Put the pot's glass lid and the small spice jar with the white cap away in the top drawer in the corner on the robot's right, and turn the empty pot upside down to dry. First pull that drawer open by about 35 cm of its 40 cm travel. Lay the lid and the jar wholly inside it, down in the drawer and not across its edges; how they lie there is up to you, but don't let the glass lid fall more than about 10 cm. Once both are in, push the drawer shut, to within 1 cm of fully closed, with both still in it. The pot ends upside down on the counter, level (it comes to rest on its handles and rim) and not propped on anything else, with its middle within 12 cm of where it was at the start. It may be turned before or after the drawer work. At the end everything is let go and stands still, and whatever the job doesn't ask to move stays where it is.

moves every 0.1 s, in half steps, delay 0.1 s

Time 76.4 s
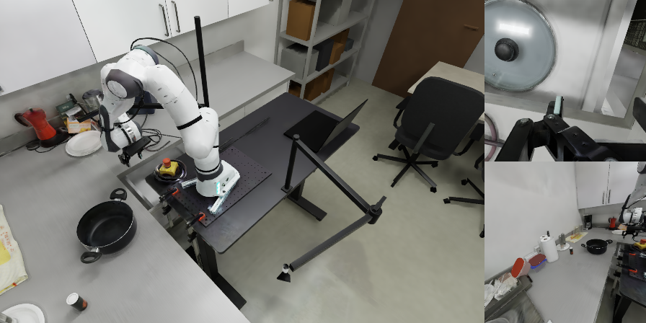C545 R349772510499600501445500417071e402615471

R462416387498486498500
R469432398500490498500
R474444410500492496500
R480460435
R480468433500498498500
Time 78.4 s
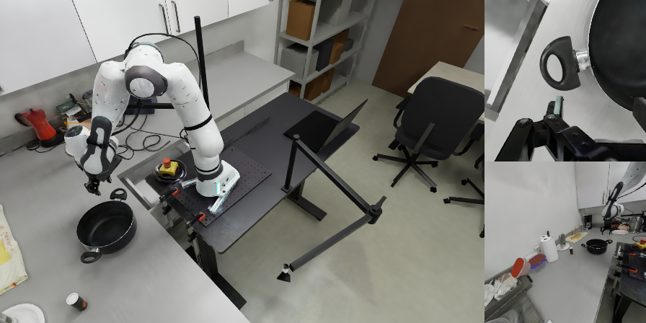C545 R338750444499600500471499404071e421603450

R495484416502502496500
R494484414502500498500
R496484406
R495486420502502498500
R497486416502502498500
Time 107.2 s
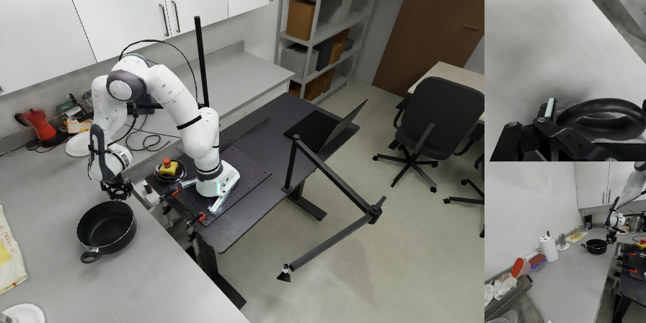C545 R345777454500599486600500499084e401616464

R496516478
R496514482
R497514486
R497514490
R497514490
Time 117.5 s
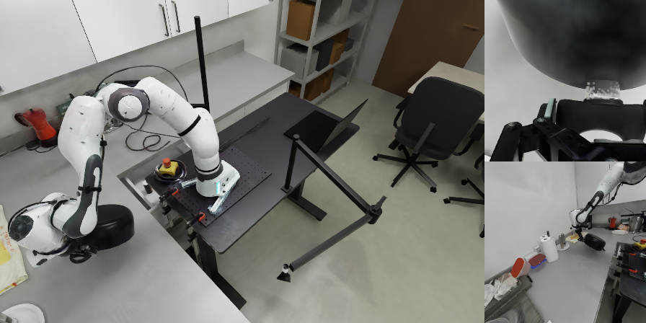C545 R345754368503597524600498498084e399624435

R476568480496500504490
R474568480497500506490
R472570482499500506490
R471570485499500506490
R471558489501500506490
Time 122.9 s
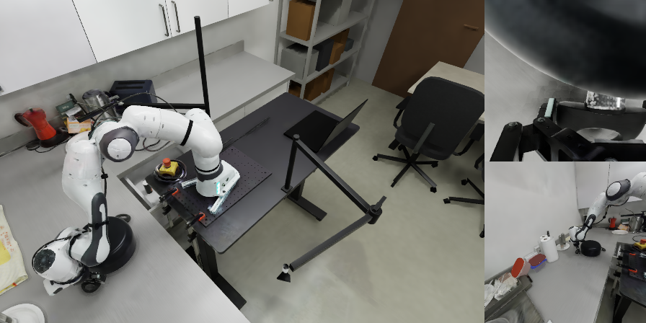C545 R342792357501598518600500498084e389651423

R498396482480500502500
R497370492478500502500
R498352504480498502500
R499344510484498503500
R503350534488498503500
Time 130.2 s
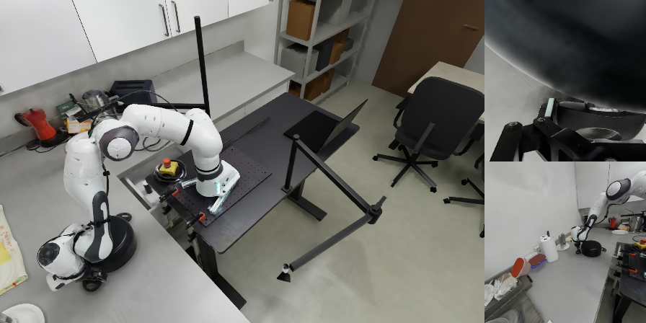C545 R342795359501599514600500497084e389651423

hold
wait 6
R500498502501498512500
R498498500502498524500
R498494502503498532500
R500492502503498534500
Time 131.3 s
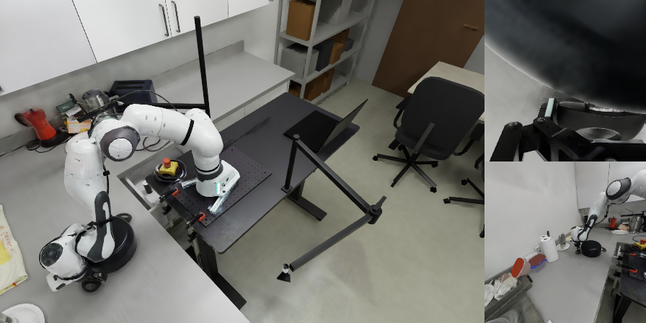C545 R342794358495599514600506497084e390649422

R500486504503498530500
R499488506500500526500
R501488506500500520500
R501490508499500516500
R503482506499498512500
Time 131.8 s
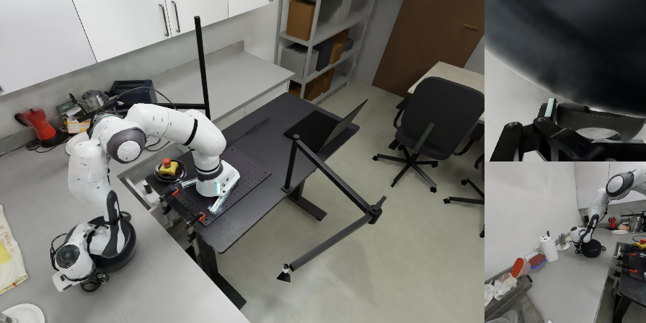C545 R342791358479597515598521497084e397643416

R505474506501498508500
R506460503500498500500
R504450504501498492500
R503462506501498492500
R503476512503496492500
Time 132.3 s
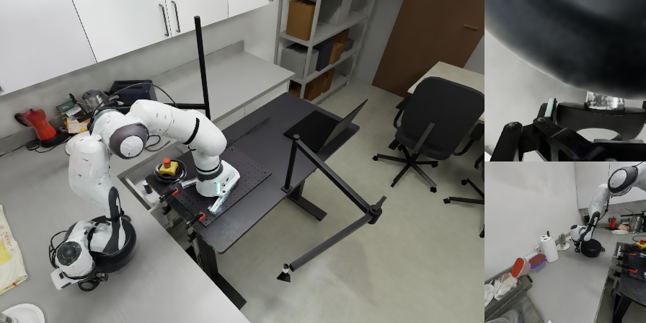C545 R342784356477596513597524496084e400639416

R503492516503496494500
R505502516505494493500
R505504516506494495500
R505504516506494495500
R501502514504496496500
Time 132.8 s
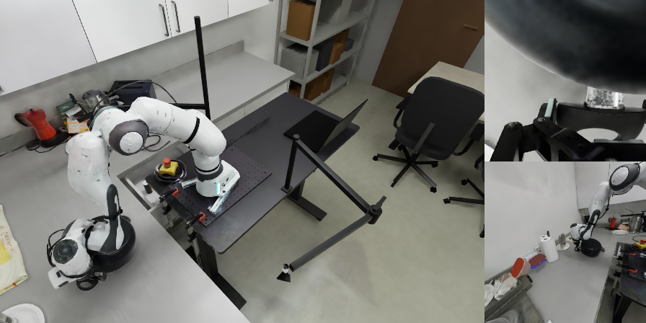C545 R343782356479597513597522496084e400637418

R499502512
R497500508
R498500504
hold
hold
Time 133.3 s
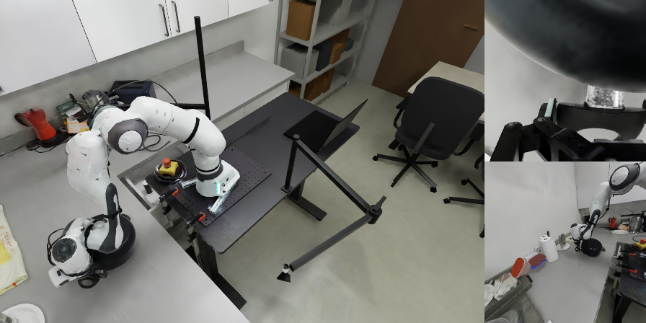C545 R343782358480597514598520497084e399637419

hold
R500498496
R500498496
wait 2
R500498496
hold
R498522504501500490500
R497548510500500478500
R493564517500500472500
R487578517498502472500
R485574511498502478500
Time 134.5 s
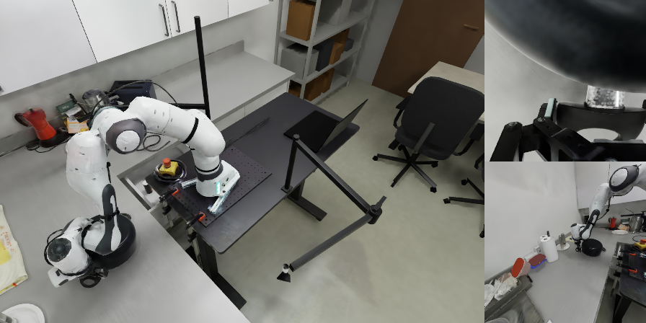C545 R344784359487598515599514499084e397638420

R488566505497502484500
R492548495497502494500
R493532491498502504500
R493520489499502514500
R489514487498502524500
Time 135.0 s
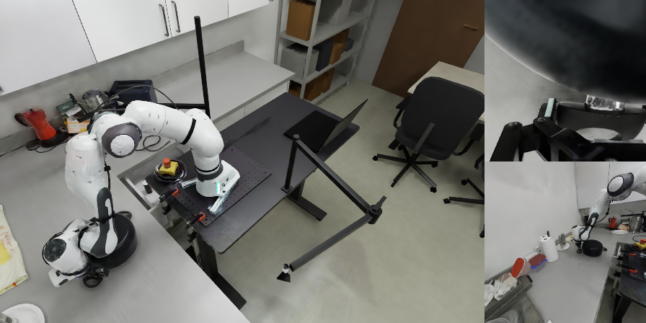C545 R343791362495599515600506499084e392645422

R489510485499502532500
R493504487499502534500
R495498484499502532500
R495496484497504530500
R494500478496504522500
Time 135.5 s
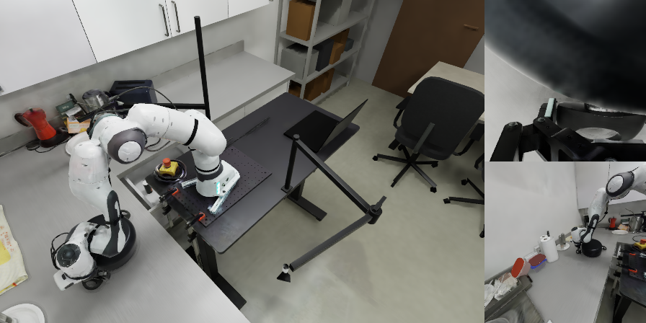C545 R342791360479596517598521500084e398643415

R496504476495504514500
R496510480495504508500
R494512480495504507500
R492514481495504507500
R492514477495504507500
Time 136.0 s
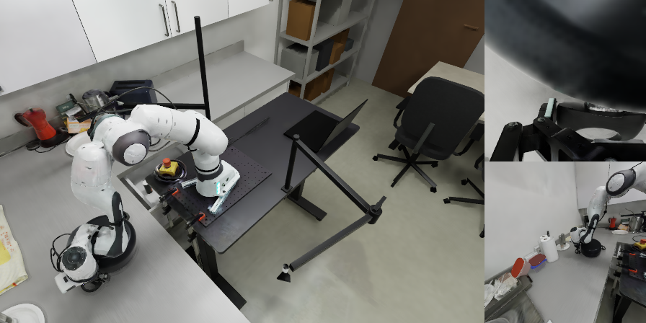C545 R342789357474595516596527500084e401641412

R493514470495504507500
R493514468497504506500
R494516472496504504500
R492520479496506504500
R493522487498506504500
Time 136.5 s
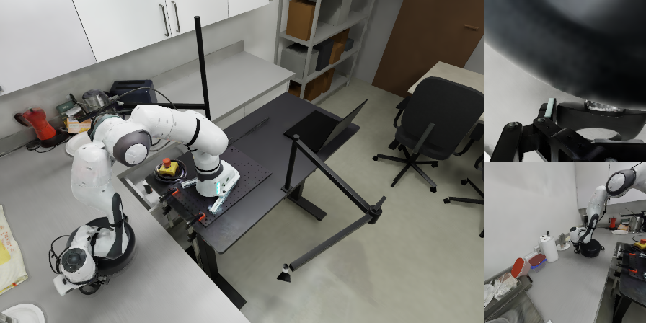C545 R342788354473595515596528500084e402641411

R493524489498506504500
R493524491498506504500
R493524491498506504500
R495524490498504502500
R497522492
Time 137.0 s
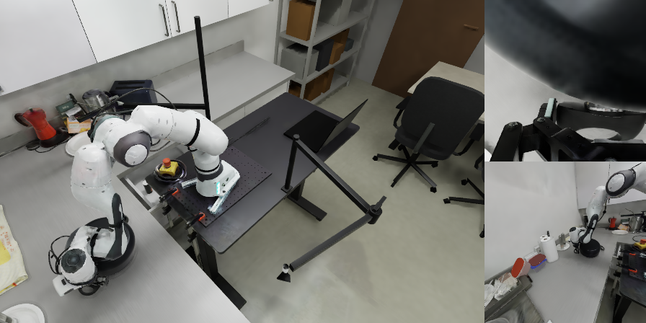C545 R342788353472595515596528499084e402642411

R497516494
R500510498
R500504500
hold
hold
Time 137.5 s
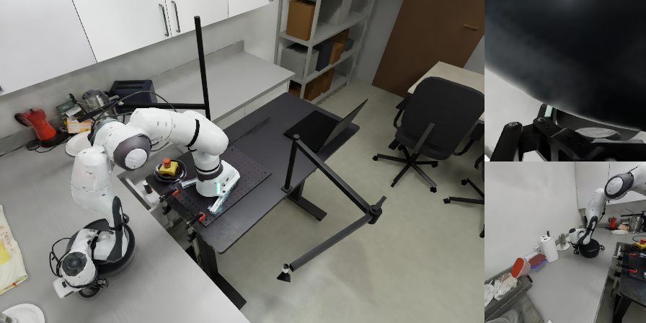C545 R341791352472595515596529498084e401645410

hold
R503506514499500488500
R504512528498500476500
R505516538495500466500
R504518546494498460500
R504516546494494460500
R506512544497492464500
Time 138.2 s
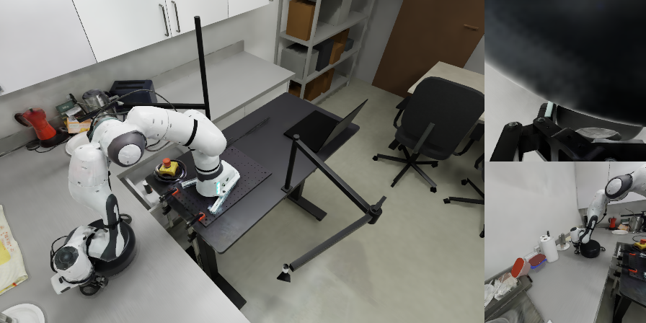C545 R341793355483598512598517494084e396646415

R507506534497490468500
R506500524496490474500
R505490510492490479500
R504484500489492485500
R504482496483492489500
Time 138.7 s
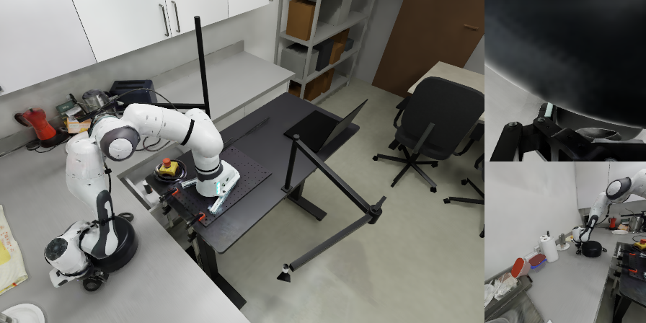C545 R342796360497600508600504494084e390649423

R503478490477492492500
R505476488475490494500
R507474485473490494500
R507472485474490496500
R505470486474492496500
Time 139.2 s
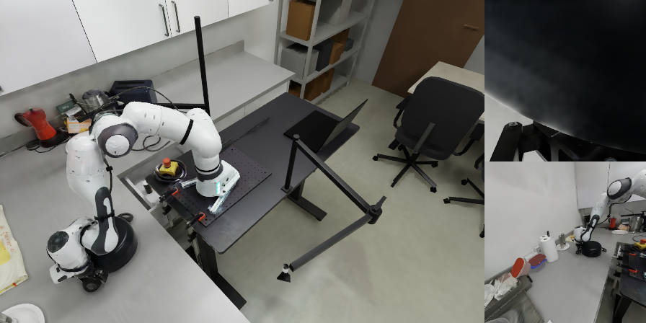C545 R341796358498600498600502494084e388649427

R505468486476492496500
R505466486476492496500
R505466486474492498500
R504466482470492499500
R504470478466492499500
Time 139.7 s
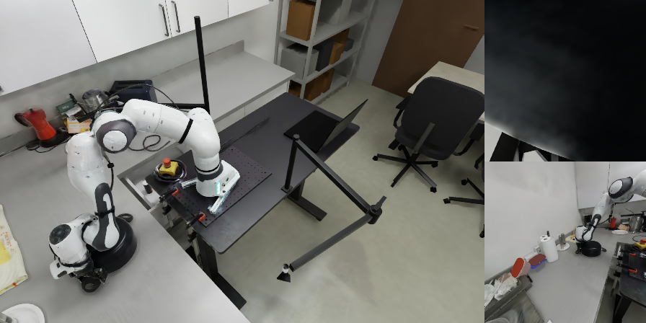C545 R341794357499600490600501494084e386648431

R506474475464492499500
R504480476466492501500
R504488476470492501500
R506494475472492500500
R506498475474492500500
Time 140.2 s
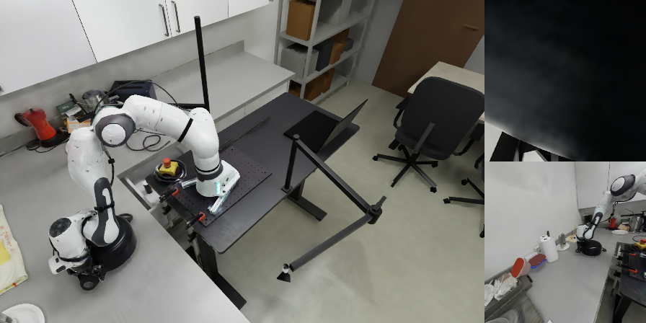C545 R341790357499599486600500494084e385646435

R504500476474492500500
R504500476474494500500
R504500476474494500500
R504500476474494500500
R504500476474494500500
R504500476474494500500
R504500476474494500500
R504500476474494500500
R504500476474494500500
R506500475474500500500
R508500477476504500500
R510500477476510500500
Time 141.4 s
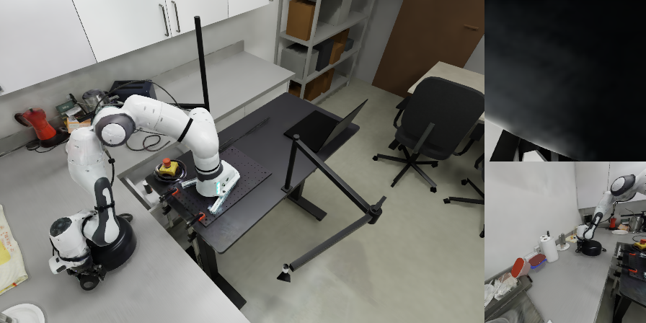C545 R341790357499599485600500496084e385646435

R512500477476514500500
R516502476476518500500
R520504476478520500500
R522504482480522500500
R519502488486522499500
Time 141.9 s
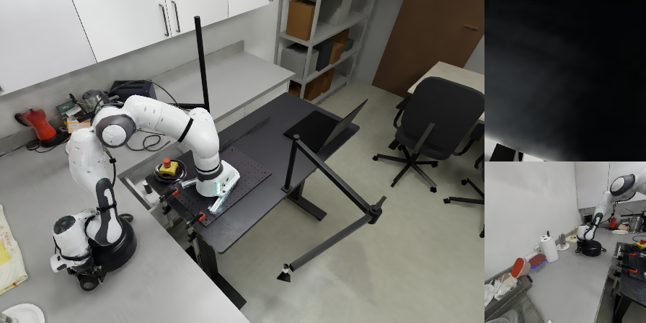C545 R342790355496598480599502489084e386646434

R515498493488516499500
R512494495490512497500
R508490497490508497500
R504488502494504499500
R503488508
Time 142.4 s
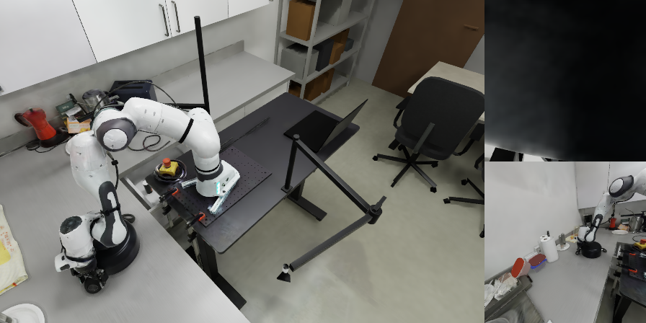C545 R343792353495597476598501481084e387647431

R503488510
R503488510
R503490510
R503490508
R502494504
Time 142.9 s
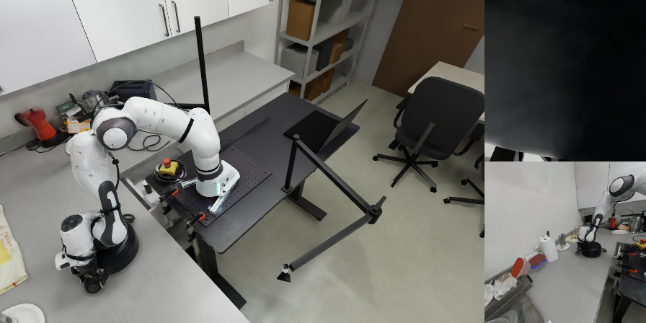C545 R344791354495597475598500480084e387646432

R502496502
hold
hold
hold
hold
